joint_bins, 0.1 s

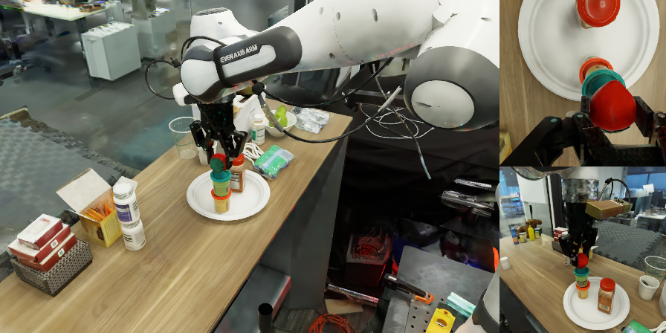R joints 33 28 -44 -97 21 115 -109, 648 -53 153, -1 0 -100, -100 -2 1, 41. Camera 201 630 702, 39 -72 -57, -88 -47 0

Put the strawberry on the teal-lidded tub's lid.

128 129 128 128 128 129 128 4
